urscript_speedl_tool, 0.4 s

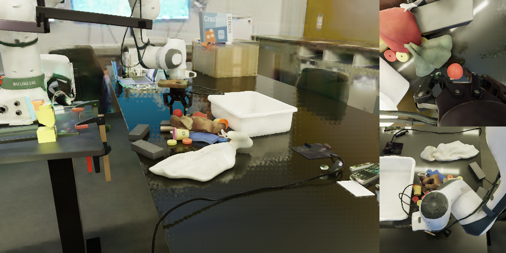R -55 438 1424, 1 100 -1, -96 1 28, 65. Camera 463, 0 33 94, 100 0 0

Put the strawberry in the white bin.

speedl(in_tool([-0.001, 0.000, 0.000, 0.00, 0.00, 0.00]), a=5)
rq_move(62)
